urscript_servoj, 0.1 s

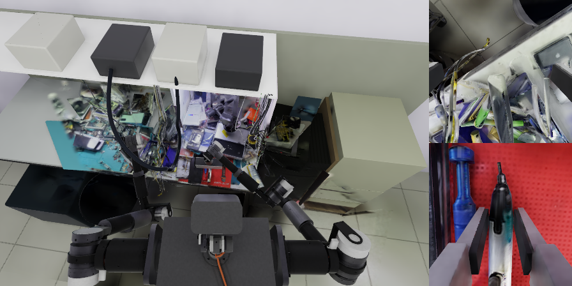R joints 149 -106 -138 -56 20 97 52, 521 36 19, 28 -2 -96, -5 -100 0, 18. L joints -115 -108 85 -106 24 129 -125, 464 423 76, -2 0 -100, 66 75 -1, 82. Camera -85 6 1244, 53 0 -84, 1 -100 0
servoj([2.5919, -1.8555, -2.4122, -0.9859, 0.3546, 1.6926, 0.9041]) # right
rq_move(198) # right
servoj([-2.0048, -1.8768, 1.4768, -1.8543, 0.4210, 2.2557, -2.1882]) # left
rq_move(0) # left

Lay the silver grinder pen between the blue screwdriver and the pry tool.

rq_move(227) # right
servoj([-1.9996, -1.8803, 1.4778, -1.8562, 0.4210, 2.2528, -2.1890]) # left
